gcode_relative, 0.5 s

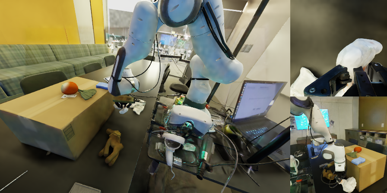R 464 27 109, 0 0 -100, 94 34 0, 9. Camera 198 563 625, 17 -84 -52, -95 -28 15

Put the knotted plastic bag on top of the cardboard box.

G91 G1 X-14.8 Y-0.9 Z27.3 A0.1 B0.1 C2.1 S0.0
